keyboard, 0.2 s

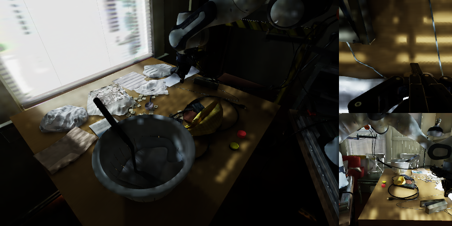R 73 496 869, -1 100 0, -67 -1 -74, 0. Camera 520, 0 65 76, 100 0 0

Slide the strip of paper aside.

> x1
